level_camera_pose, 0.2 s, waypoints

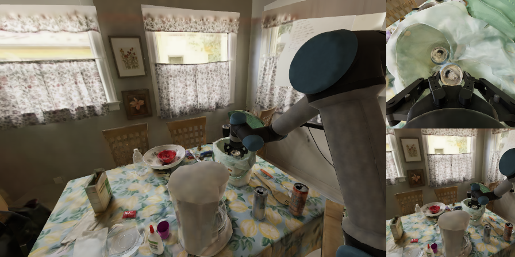R 226 491 779, 9 93 36, 96 2 -28, 62. Camera 663, -2 36 93, 100 7 0
R557623445509593536596502472062

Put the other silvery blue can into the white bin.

R558629445507594534596502473062
